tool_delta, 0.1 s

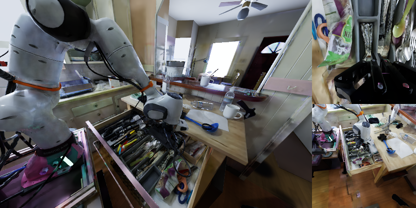R 79 482 354, -1 100 -2, -70 0 72, 10. Camera 405, 1 46 89, 100 -3 0

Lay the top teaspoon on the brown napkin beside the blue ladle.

R491494508500498499499
